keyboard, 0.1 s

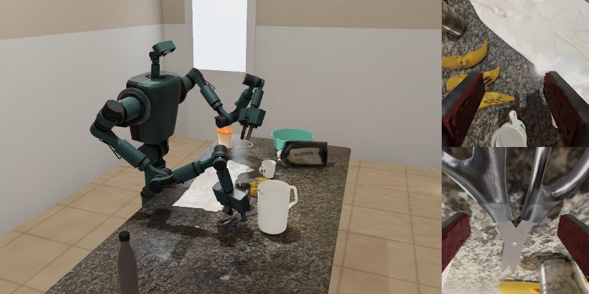R 68 822 1434, 26 93 27, -72 -1 69, 64. L 119 624 1847, -29 86 -41, -53 21 82, 41. Camera 847, 0 34 94, 100 0 0

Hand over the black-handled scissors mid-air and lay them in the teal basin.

R> x1 L> d1 f2 w1
